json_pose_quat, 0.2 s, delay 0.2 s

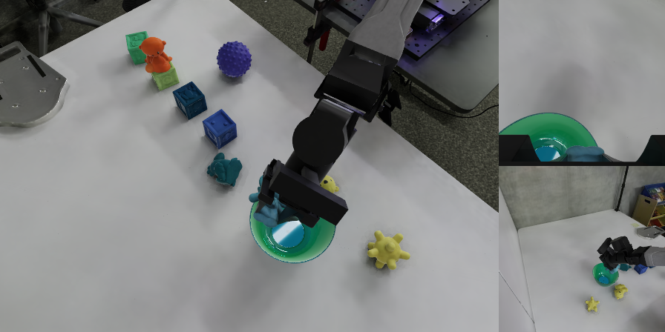R 622 150 113, 73 11 -67, 38 -88 28, 35. Camera 756 258 627, -29 -34 -89, -75 66 -1
{"arm": {"position": [0.622, 0.150, 0.113], "rotation": [0.049, 0.883, 0.238, 0.402], "gripper": 0.035}}

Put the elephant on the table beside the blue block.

{"arm": {"position": [0.583, 0.098, 0.138], "rotation": [0.047, 0.864, 0.384, 0.322], "gripper": 0.030}}
